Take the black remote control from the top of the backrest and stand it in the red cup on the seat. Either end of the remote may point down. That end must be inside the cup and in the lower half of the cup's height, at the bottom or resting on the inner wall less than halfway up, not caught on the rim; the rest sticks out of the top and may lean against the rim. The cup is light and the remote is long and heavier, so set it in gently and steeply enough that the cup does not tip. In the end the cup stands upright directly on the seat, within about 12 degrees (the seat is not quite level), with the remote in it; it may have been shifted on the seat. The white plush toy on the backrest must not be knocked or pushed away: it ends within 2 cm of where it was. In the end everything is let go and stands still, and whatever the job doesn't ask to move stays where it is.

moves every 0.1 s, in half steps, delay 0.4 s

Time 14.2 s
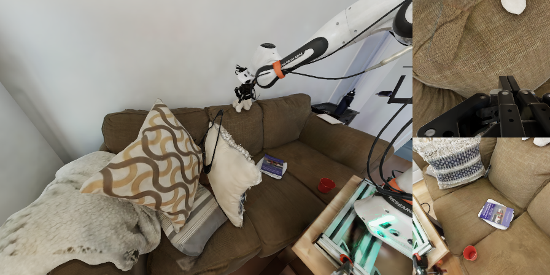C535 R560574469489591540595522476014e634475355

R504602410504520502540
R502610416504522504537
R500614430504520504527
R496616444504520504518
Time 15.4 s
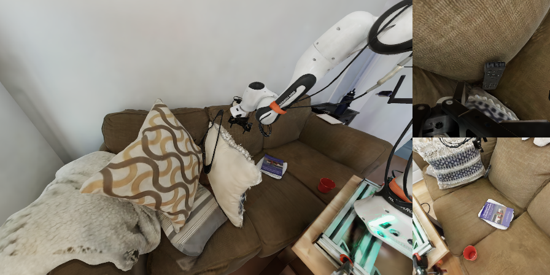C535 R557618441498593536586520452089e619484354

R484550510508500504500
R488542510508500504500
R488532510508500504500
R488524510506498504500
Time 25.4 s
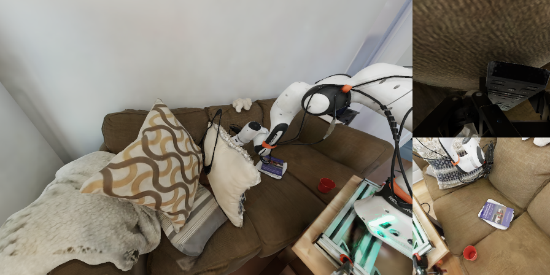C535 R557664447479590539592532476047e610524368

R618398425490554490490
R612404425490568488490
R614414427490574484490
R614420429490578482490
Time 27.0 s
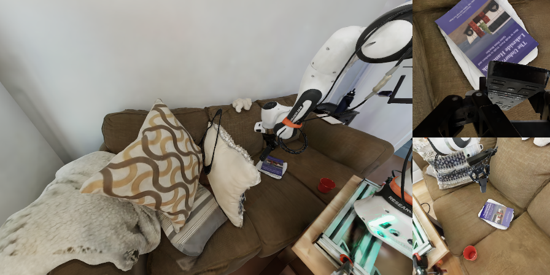C535 R622635424543590512520503402047e616483351

R604478466496576482490
R604482468496578480490
R604490472496576480490
R602498474496574478490
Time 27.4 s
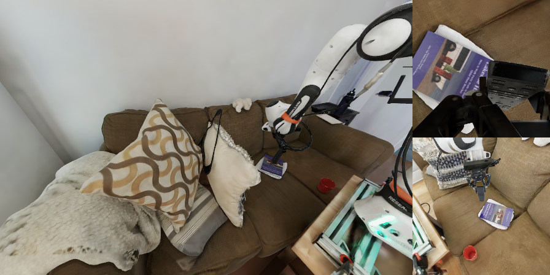C535 R639634417550586490483498401047e620482354

R596502478498564478490
R590504480498556480490
R580504484500542484490
R572502484500532486490
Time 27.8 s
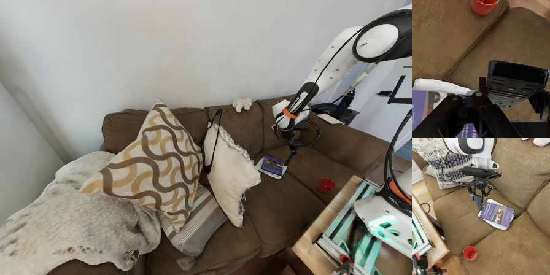C535 R655632410548581467449496414047e624484359

R562500486500520490490
R554496486502514490490
R544496488502508492490
R540496490502506494490
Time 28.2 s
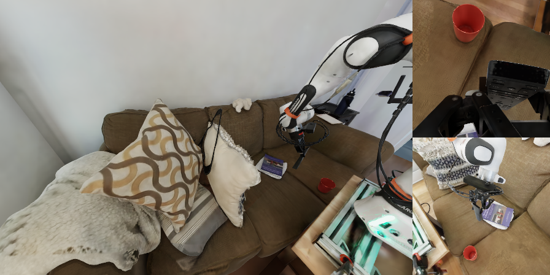C535 R668635407544578455431498428047e628488364

R534494490504504494490
R530494492504502496490
R524492496506502496490
R516492500
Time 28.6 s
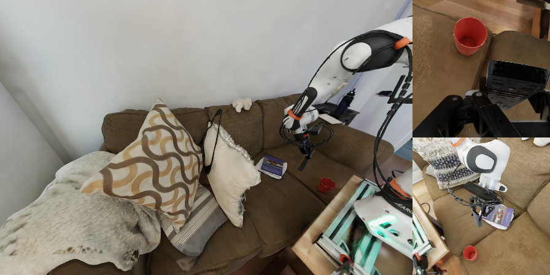C535 R674636404544576452428498431047e630490366

R514490502
R510490504
R510490504
R510490504
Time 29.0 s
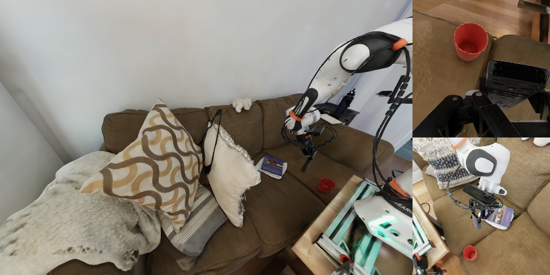C535 R677637403543576451427499432047e630490366

R510490502
R506490500
R502490498
R498490498
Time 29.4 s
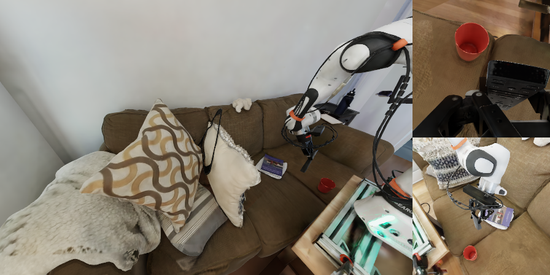C535 R677637404543576452427499432046e630490366

R496490498
R496492500
R498496500
hold
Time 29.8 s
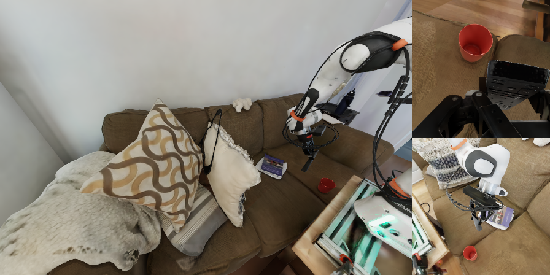C535 R679637404544576453426501432046e630489366

hold
hold
hold
hold
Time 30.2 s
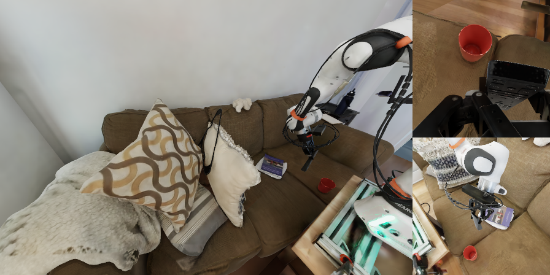C535 R678635404545577454427501432046e630488365

hold
R514498492
R526492482498500498490
R546486468500500496490
R558480458500500494490
R564478450502500494490
R564476444504500494490
R560478444504500494490
R556482446504500496490
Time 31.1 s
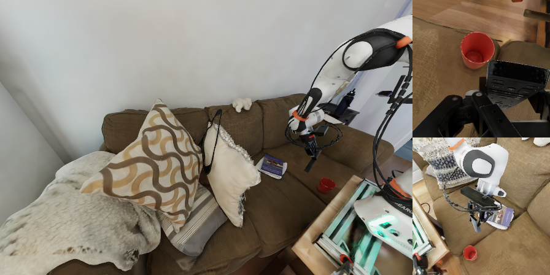C535 R684634400547575453427503432046e631487365

R550488452504500496490
R546494458504500496490
R540500464
R536506470502500496490
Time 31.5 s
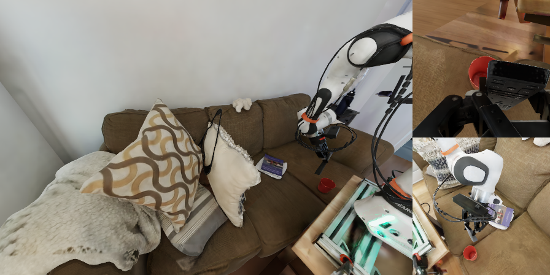C535 R696632391549573453427506432046e633485364

R530514476
R528520484
R524524490
R524528496
